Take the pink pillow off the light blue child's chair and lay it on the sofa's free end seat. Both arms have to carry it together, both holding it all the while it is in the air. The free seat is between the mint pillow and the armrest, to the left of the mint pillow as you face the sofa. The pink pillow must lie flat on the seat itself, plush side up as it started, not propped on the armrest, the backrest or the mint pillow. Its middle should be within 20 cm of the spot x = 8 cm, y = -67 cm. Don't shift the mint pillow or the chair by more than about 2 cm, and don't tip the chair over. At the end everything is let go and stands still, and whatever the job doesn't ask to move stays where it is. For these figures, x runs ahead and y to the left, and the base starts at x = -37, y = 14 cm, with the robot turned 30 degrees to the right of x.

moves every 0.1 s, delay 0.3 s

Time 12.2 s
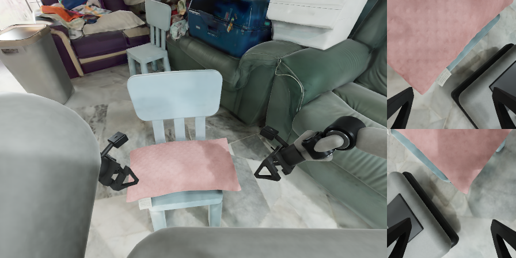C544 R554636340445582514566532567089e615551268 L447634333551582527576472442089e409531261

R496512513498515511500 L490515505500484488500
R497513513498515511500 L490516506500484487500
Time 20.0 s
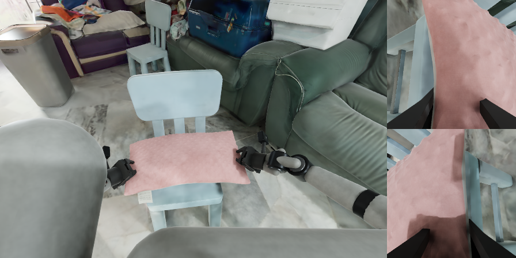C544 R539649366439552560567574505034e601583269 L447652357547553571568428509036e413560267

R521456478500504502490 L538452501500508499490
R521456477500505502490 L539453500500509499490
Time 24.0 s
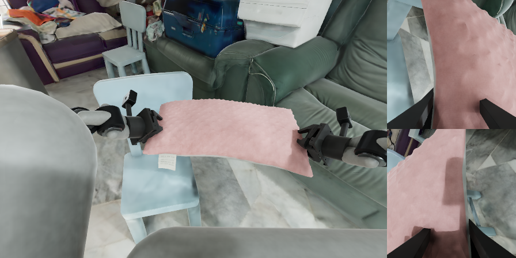C544 R570603345454551573565575489033e619519251 L478604357560555558571430493036e410534267

R489496497500498503490 L509494497 B504481489
R489495498501498502490 L509494497 B504481490
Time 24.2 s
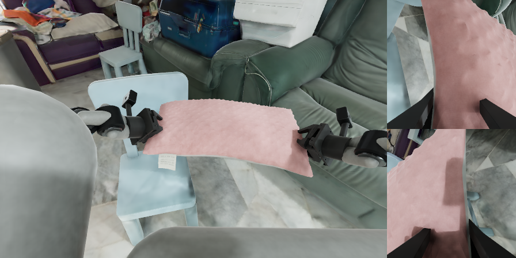C544 R570603345454550573565575489033e619519251 L478604357560555558571430493036e410534267

R489495498501497502490 L509494497 B504481490
R488496498500497503490 L509494498 B505481490
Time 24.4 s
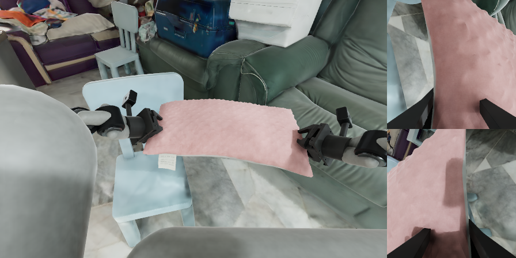C544 R570603345454550573565575489033e619519251 L478604357560555558571430493036e410534267

R489496498500498503490 L509494498 B505481490
R489496497500498503490 L509495497 B505481489
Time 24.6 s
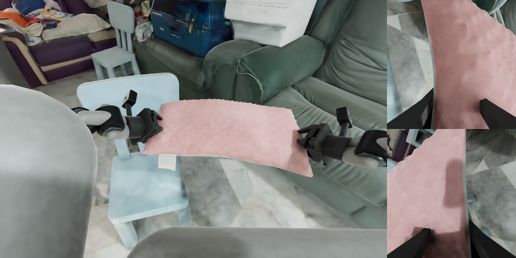C544 R570603345454550573565575489033e619519251 L478604357560555558571430493036e410534267

R489496497500498503490 L509495497 B504482489
R489495498501498502490 L509494497 B504482489
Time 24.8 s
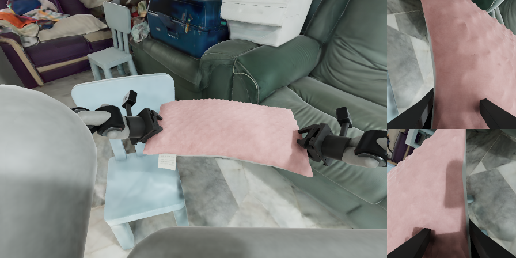C544 R570603345454550573565575489033e619519251 L478604357560555558571430493036e410534267

R489495498501498502490 L509494497 B504482489
R488495498500497503490 L509494497 B504481490
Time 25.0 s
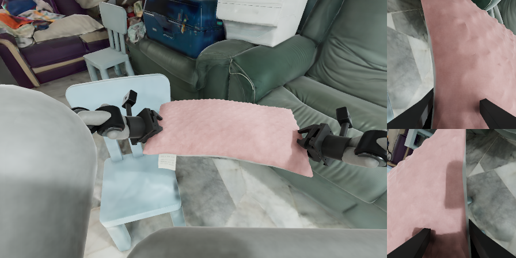C544 R570603345454550573565575489033e619519251 L478604357560555558571430493036e410534267

R488496497500497503490 L509494498 B504481490
R489496497500498503490 L509494498 B504481490
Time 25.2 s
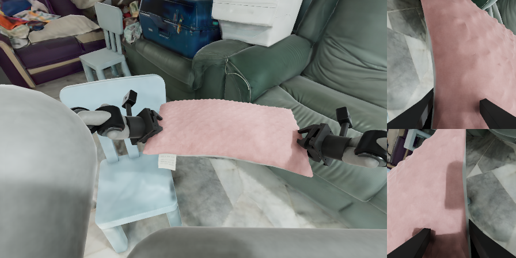C544 R570603345454550573565575489033e619519251 L478604357560555558571430493036e410534267

R489496497500498503490 L509494497 B504481489
R489495498501497502490 L509495497 B504481489
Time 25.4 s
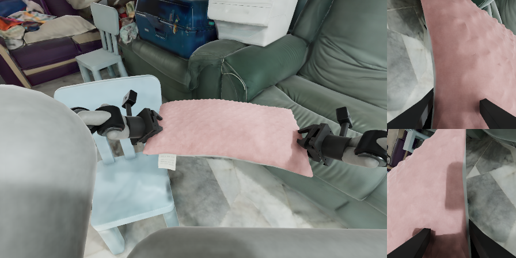C544 R570603345454550573565575489033e619519251 L478604357560555558571430493036e410534267

R489495498501497502490 L509494498 B504481489
R489496498500498503490 L509494498 B504481489
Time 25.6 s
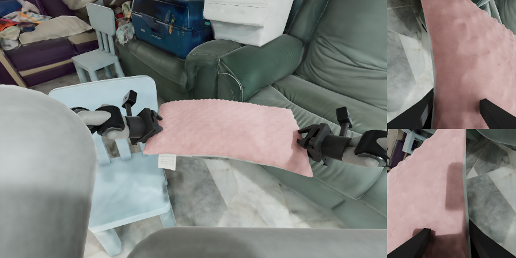C544 R570603345454550573565575489033e619519251 L478604357560555558571430493036e410534267

R489496497500498503490 L509495497 B504481490
R489496498500498502490 L509495497 B504481490
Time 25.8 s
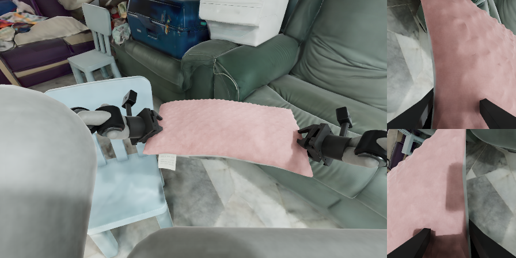C544 R570603345454550573565575489033e619519251 L478604357560555558571430493036e410534267

R489495498500497502490 L509494497 B503481490
R488495498501497503490 L509494498 B503481490
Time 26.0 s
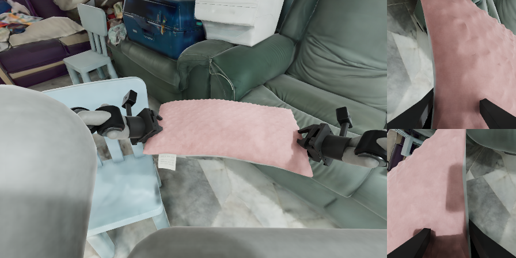C544 R570603345454550573565575489033e619519251 L478604357560555558571430493036e410534267

R488496497500498503490 L509494498 B503481489
R489496497500498503490 L509494497 B503481489
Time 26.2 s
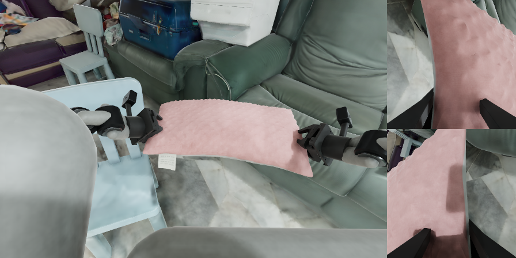C544 R570603345454550573565575489033e619519251 L478604357560555558571430493036e410534267

R489496498500498502490 L509495497 B503481489
R489495498501497502490 L509494497 B503481490
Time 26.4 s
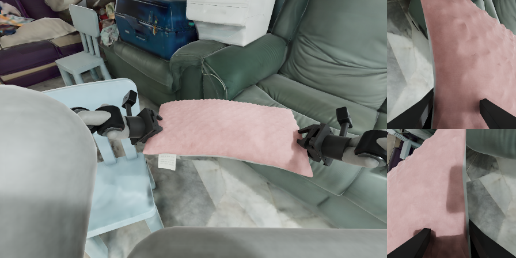C544 R570603345454550573565575489033e619519251 L478604357560555558571430493036e410534267

R488495498501497503490 L509494498 B503481490
R489496497500498503490 L509494498 B503481490
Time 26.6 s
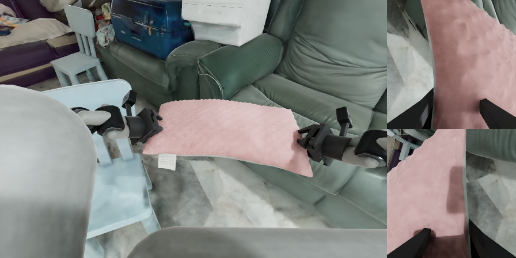C544 R570603345454550573565575489033e619519251 L478604357560555558571430493036e410534267

R489496497500498503490 L509494497 B502481489
R489495498501497502490 L509495497 B502481489
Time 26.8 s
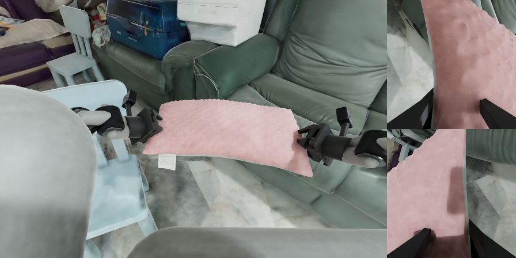C544 R570603345454550573565575489033e619519251 L478604357560555558571430493036e410534267

R489495498501497502490 L509494498 B502481489
R489496498500498503490 L509494498 B503481489
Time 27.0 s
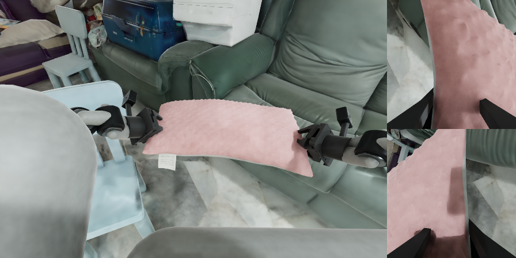C544 R570603345454550573565575489033e619519251 L478604357560555558571430493036e410534267

R489496497500498503490 L509494497 B507485490
R489496498500498502490 L509494497 B511490490
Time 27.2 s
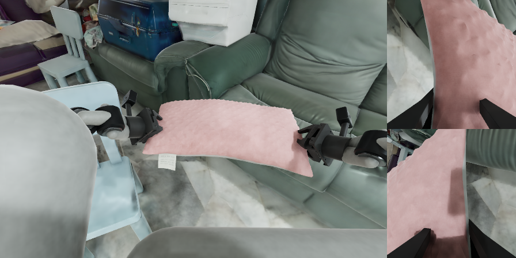C544 R570603345454550573565575489033e619519251 L478604357560555558571430493036e410534267

R489495498501497502490 L509494497 B515494490
R489495498501497503490 L509494498 B518497490
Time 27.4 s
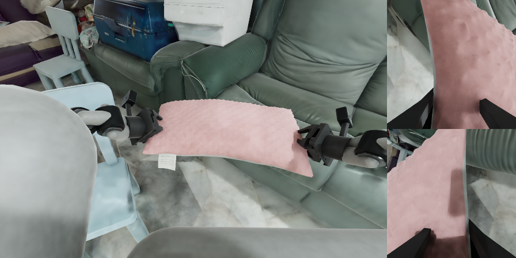C544 R570603345454550573565575489033e618519251 L478604357560555558571430493036e410534267

R489496497500498503490 L509494498 B519498490
R489496498500498503490 L509494497 B519498489
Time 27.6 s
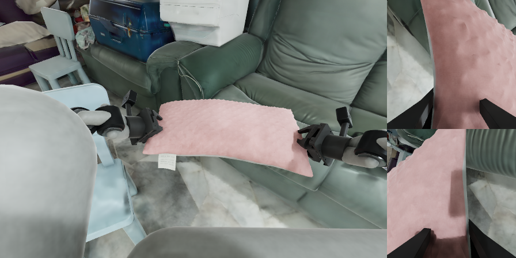C544 R570603345454550573565575489033e619519251 L478604357560555558571430493036e410534267

R489495498501497502490 L509494497 B519498489
R489496498500497502490 L509494498 B519498489
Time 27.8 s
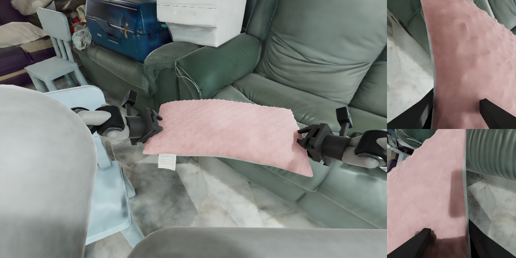C544 R570603345454550573565575489033e619519251 L478604357560555558571430493036e410534267

R489496497500498503490 L509494498 B520498490
R489497497500498503490 L509494497 B520498490
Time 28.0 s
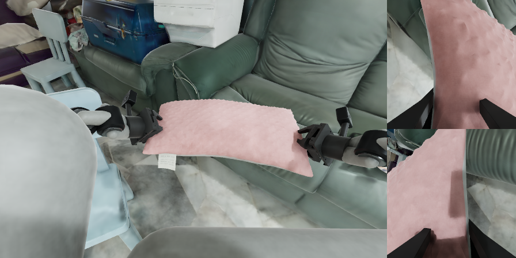C544 R570603345454550573565575489033e619519251 L478604357560555558571430493036e410534267

R489496498500498502490 L509495497 B520498490
R489495498501497502490 L509494497 B520498490
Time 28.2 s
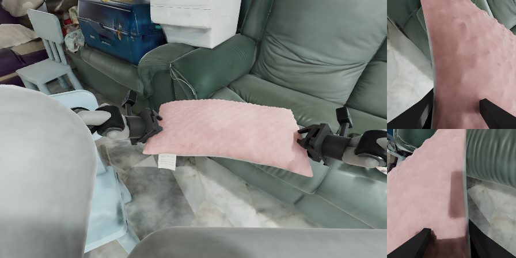C544 R570603345454550573565575489033e619519251 L478604357560555558571430493036e410534267

R489496497500497503490 L509494498 B519498489
R489496497500498503490 L509494498 B519498489
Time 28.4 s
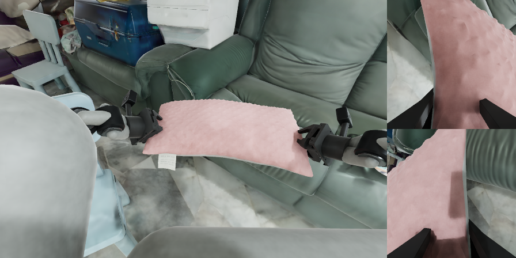C544 R570603345454550573565575489033e619519251 L478604357560555558571430493036e410534267

R489496497500498503490 L509494497 B519498489
R489495498500498502490 L509494497 B519498490
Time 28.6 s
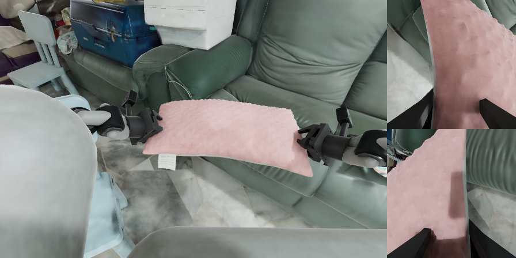C544 R570603345454550573565575489033e619519251 L478604357560555558571430493036e410534267

R489495498501497502490 L509494498 B520498490
R489495498501497503490 L509494498501502498490 B520498490
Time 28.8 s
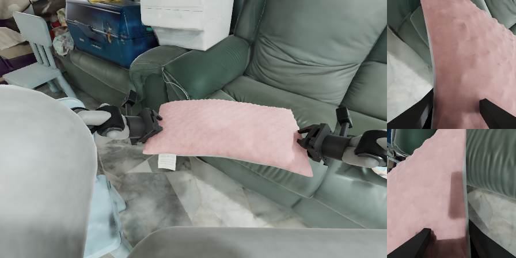C544 R570603345454550573565575489033e619519251 L478604357560555558571430493036e410534267

R489496497500498503490 L509494497 B520498489
R489496497500498502490 L509494498501502498490 B519498489
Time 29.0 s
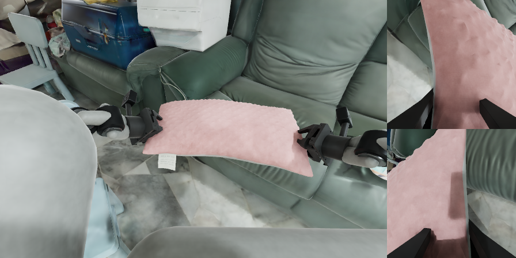C544 R570603345454550573565575489033e619519251 L478604357560555558571430493036e410534267

R489495498500498502490 L509494498501502499490 B519498489
R489495498501497503490 L509494498501502499490 B519498490
